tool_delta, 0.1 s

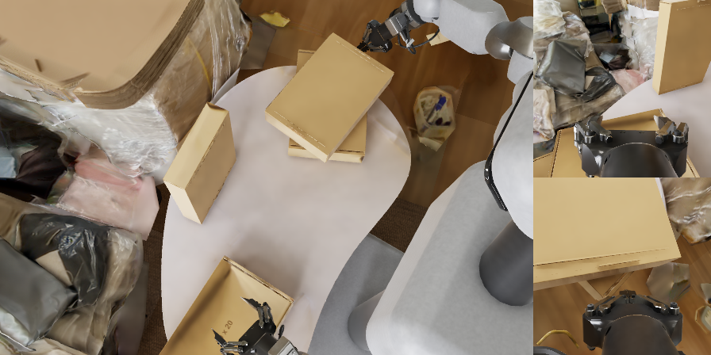R 252 1318 828, -50 87 4, -57 -36 73, 0. L -83 1177 95, -62 58 52, 68 8 73, 88. Camera 1352, 0 95 33, 100 0 0

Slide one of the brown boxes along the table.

R514489502500501503500 L515520508493503517494
